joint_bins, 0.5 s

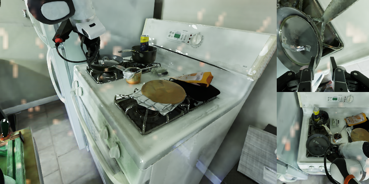R joints 6 -18 20 -147 35 151 37, 460 238 127, 29 34 -89, -57 -69 -45, 30. Camera 231 -365 341, 53 66 -53, 79 -61 4

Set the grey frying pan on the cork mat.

128 133 130 129 128 133 128 86
